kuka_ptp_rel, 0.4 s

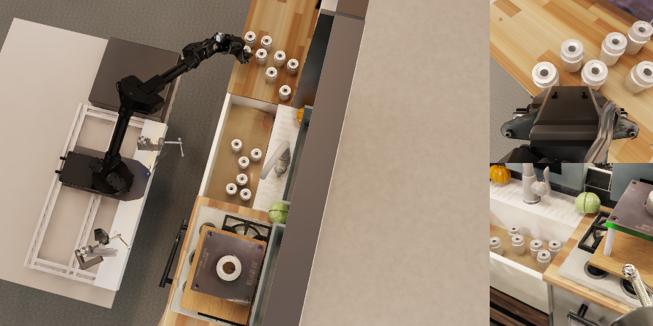R joints 64 41 -14 -26 28 42, 253 457 48, 47 43 -77, 67 -74 0, 34. Camera 399 -114 1241, -5 20 -98, 97 24 0

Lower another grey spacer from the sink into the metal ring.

PTP_REL {A1 0.00, A2 -0.25, A3 -0.93, A4 0.00, A5 0.00, A6 0.00}
GRIP(48.0)
